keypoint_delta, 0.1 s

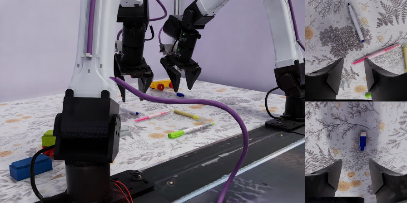R 101 213 1092, -20 91 36, 83 -4 56, 58. L -58 191 854, -12 90 42, 95 -1 31, 42. Camera 258, 0 24 97, 100 0 0

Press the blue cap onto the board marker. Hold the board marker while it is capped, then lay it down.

R520489518479490496480495511 L511507542452495515463492475
